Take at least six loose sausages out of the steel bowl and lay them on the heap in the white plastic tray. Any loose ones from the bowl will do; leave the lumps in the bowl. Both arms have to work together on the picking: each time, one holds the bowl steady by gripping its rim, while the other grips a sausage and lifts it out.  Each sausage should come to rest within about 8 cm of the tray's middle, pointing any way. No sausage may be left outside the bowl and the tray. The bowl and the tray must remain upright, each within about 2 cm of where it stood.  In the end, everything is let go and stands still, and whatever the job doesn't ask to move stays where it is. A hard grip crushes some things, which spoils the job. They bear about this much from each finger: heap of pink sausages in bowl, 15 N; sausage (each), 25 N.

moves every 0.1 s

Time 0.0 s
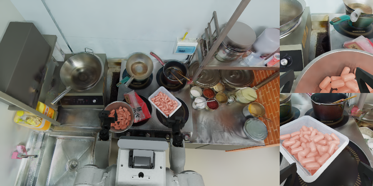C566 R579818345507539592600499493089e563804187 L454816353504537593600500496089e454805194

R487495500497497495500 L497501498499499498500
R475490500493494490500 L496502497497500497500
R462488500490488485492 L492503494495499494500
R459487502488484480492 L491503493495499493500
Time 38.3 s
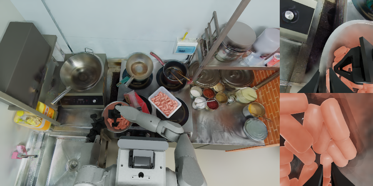C566 R452854348464593497407464493010e568789301 L439834342512560579593465513013e430799190

R502504498
R501504498
R501504498
R501503498
R503498498
R505492499
R511480499
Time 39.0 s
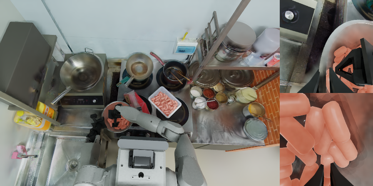C566 R453853347465593496407464493009e569789301 L439834342512560579593465513013e430799190

R516469502500501499500
R524461504497513500500
R531457505494523500500
R533463502492527499500
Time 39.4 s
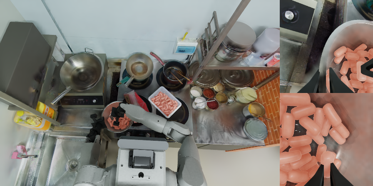C566 R462839348465594498408465515009e578789299 L439834342512560579593465513013e430799190

R532473497491528498500
R528476493490528499500
R526474494491528500500
R528472496491528500500
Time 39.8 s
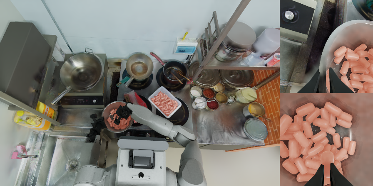C566 R473830345466594500422472556009e586792293 L439834342512560579593465513013e430799190

R532472497491528500500
R532476497493522500500
R529480495495516500500
R517487497497508500500
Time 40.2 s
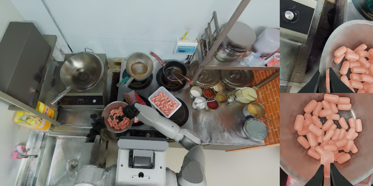C566 R485822344467594501442478578009e593794288 L439834342512560579593465513013e430799190

R506494498e508496502
R500495502e503496505
R500494503
R501494505
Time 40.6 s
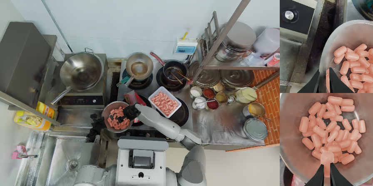C566 R485822342466594500441479578008e595793288 L439834342512560579593465513013e430799190

R501494505
R501496503
R500498501
hold
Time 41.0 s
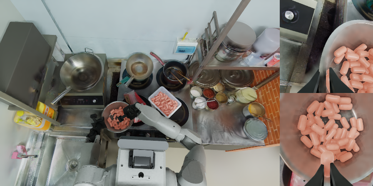C566 R485821343466594501442479578008e596793289 L439834342512560579593465513013e430799190

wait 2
R513500506500502500500
R527501511500505499500
R548504521500510497500
R560507524499514496500e542486493
